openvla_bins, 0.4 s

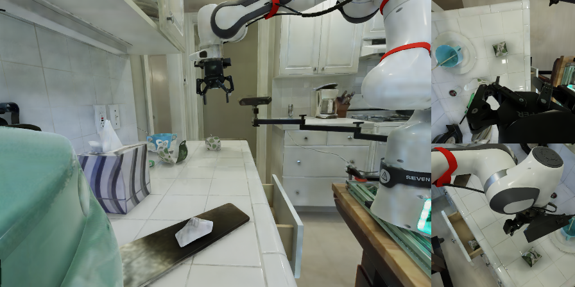R 4 -161 852, 9 95 28, 97 -3 -22, 89. Camera 450, -2 -98 -21

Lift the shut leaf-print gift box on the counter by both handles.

114 144 176 125 104 101 255
